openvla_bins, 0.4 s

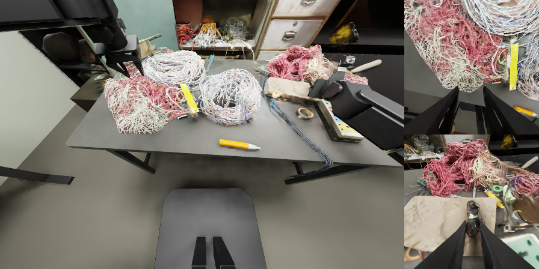R 498 -204 500, 27 -43 86, 95 24 -17, 24. L -228 -210 384, -2 36 93, 98 -18 8, 45. Base. Camera 396, -1 -51 -86

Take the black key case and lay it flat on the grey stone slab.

130 133 134 127 127 130 48 128 128 128 128 128 128 116 128 128 128
